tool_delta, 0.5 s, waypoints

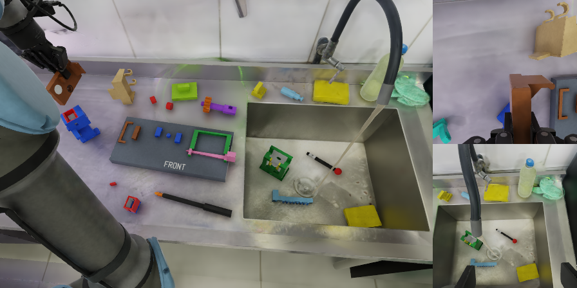R 395 329 265, 4 87 50, 100 0 -8, 87. L -461 570 550, 17 98 -6, 97 -18 -18, 17. Camera 1020, -4 88 48, 100 4 0

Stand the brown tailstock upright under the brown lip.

L406733574443489485483
